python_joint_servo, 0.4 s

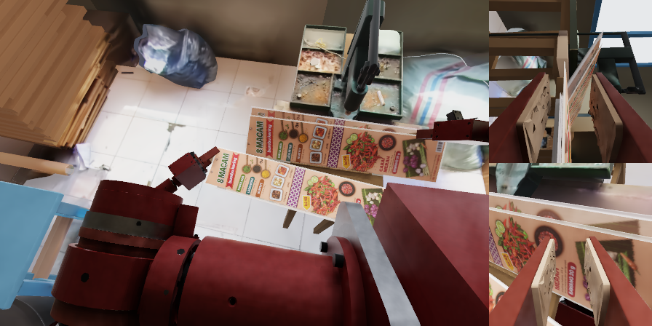R joints 28 65 -4 -102 51 52 78, 413 -122 772, 37 45 -81, 23 -89 -39, 17. L joints 41 75 -115 -53 -111 77 28, 338 450 664, 73 -68 0, -1 -1 100, 23. Camera 27 244 1387, 37 14 -92, 16 -98 -8
right.servo_j([0.483, 1.131, -0.062, -1.788, 0.889, 0.909, 1.366])
right.gripper.move(0.017)
left.servo_j([0.712, 1.307, -2.008, -0.925, -1.929, 1.347, 0.493])
left.gripper.move(0.023)

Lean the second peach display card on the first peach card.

right.servo_j([0.223, 0.715, -0.104, -2.006, 0.745, 0.353, 1.443])
right.gripper.move(0.022)
left.servo_j([0.715, 1.309, -2.008, -0.930, -1.929, 1.346, 0.491])
left.gripper.move(0.000)
